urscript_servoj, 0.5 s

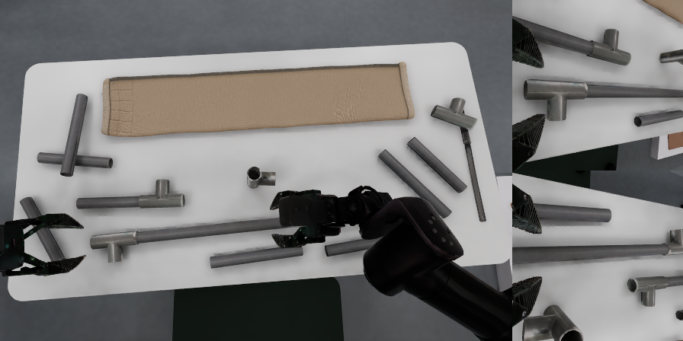R joints -34 -38 52 -118 2 52 61, 374 -21 82, -1 56 -83, 100 3 0, 54. L joints 14 68 1 -85 20 -9 -72, 337 393 78, 9 -66 -75, -99 -16 2, 58. Camera 318 39 842, 22 -3 -97, -2 -100 3
servoj([-0.5914, -0.6677, 0.9014, -2.0610, 0.0268, 0.9142, 1.0691]) # right
rq_move(109) # right
servoj([0.2479, 1.1841, 0.0166, -1.4872, 0.3533, -0.1655, -1.2649]) # left
rq_move(97) # left

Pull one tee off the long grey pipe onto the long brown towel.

servoj([-0.6525, -0.6491, 0.9637, -2.0216, 0.0513, 0.8968, 1.1142]) # right
rq_move(110) # right
servoj([0.1709, 1.1855, -0.0401, -1.4580, 0.3184, -0.1891, -1.3048]) # left
rq_move(98) # left
